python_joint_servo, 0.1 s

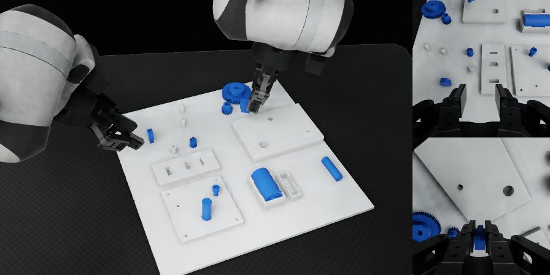R joints 2 21 8 -127 16 152 56, 562 -131 91, 6 19 -98, -97 26 -1, 12. L joints 26 11 -37 -144 -79 152 90, 469 93 111, 21 -60 -77, -95 -32 -1, 34. Camera -119 -2 700, 70 -4 -72, -5 -100 0
right.servo_j([0.036, 0.374, 0.142, -2.208, 0.274, 2.654, 0.974])
right.gripper.move(0.012)
left.servo_j([0.448, 0.197, -0.643, -2.518, -1.385, 2.658, 1.566])
left.gripper.move(0.034)

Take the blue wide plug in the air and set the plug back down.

right.servo_j([0.071, 0.429, 0.089, -2.160, 0.297, 2.693, 1.169])
right.gripper.move(0.000)
left.servo_j([0.503, 0.143, -0.593, -2.567, -1.331, 2.565, 1.597])
